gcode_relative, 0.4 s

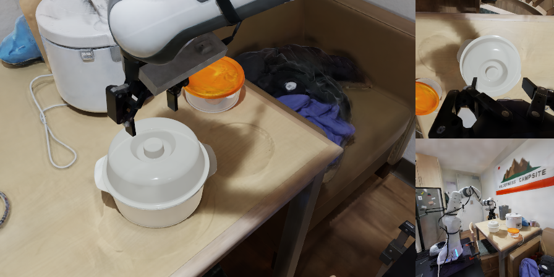R 598 195 219, -1 2 -100, -1 100 2, 88. Camera 121 508 758, 51 -47 -72, -68 -73 0

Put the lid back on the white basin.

G91 G1 X-0.4 Y0.0 Z-0.3 A0.0 B0.0 C0.0 S88.2
